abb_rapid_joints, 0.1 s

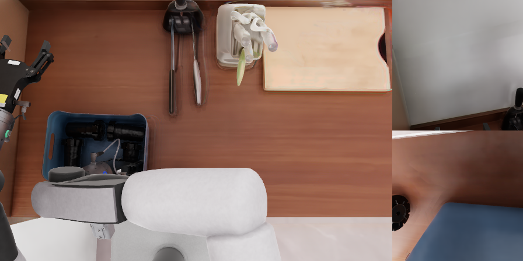R joints 91 -11 -123 -79 -4 9 71, 366 59 30, 27 -23 -94, 13 97 -21, 49. L joints -11 8 0 -117 -8 50 -7, 571 207 288, 96 -16 -23, -17 -99 0, 70. Camera 320 -111 849, 16 0 -99, 0 -100 0
T_ROB_R: MoveAbsJ [90.5,-10.9,-123.4,-79.3,-3.9,9.3,71.2], vmax, fine, tool0;
T_ROB_R: g_MoveTo 49.4;
T_ROB_L: MoveAbsJ [-10.7,8.4,0.1,-117.2,-8.3,50.0,-7.3], vmax, fine, tool0;
T_ROB_L: g_MoveTo 70.4;

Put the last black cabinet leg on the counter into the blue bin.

T_ROB_R: MoveAbsJ [91.2,-10.5,-122.7,-80.0,-3.7,9.3,71.8], vmax, fine, tool0;
T_ROB_R: g_MoveTo 57.2;
